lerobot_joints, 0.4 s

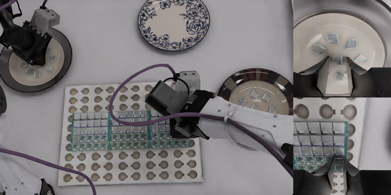R joints 55 107 67 -36 16 50, 224 -21 36, 35 2 -94, 5 -100 0, 16. L joints 16 128 98 -47 16 53, 443 414 24, 25 -23 -94, -62 -78 2, 30. Camera -2 5 854, 36 9 -93, 4 -100 -8
{"right_j1.pos": 54.7, "right_j2.pos": 107.3, "right_j3.pos": 67.2, "right_j4.pos": -36.0, "right_j5.pos": 15.9, "right_j6.pos": 49.9, "right_grip.pos": 19, "left_j1.pos": 15.8, "left_j2.pos": 128.0, "left_j3.pos": 97.8, "left_j4.pos": -47.2, "left_j5.pos": 16.4, "left_j6.pos": 53.0, "left_grip.pos": 35}

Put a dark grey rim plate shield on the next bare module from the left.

{"right_j1.pos": 54.5, "right_j2.pos": 107.1, "right_j3.pos": 66.8, "right_j4.pos": -35.7, "right_j5.pos": 15.8, "right_j6.pos": 49.2, "right_grip.pos": 36, "left_j1.pos": 15.8, "left_j2.pos": 128.1, "left_j3.pos": 97.8, "left_j4.pos": -47.3, "left_j5.pos": 16.5, "left_j6.pos": 53.0, "left_grip.pos": 25}
